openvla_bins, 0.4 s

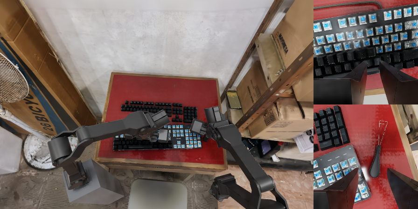R 243 125 888, 8 9 99, 94 32 -11, 38. L -38 146 881, 7 32 94, 99 10 -11, 16. Camera 933, 1 -47 -88

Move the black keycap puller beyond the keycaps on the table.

133 144 159 115 143 152 111 128 137 149 112 108 111 48
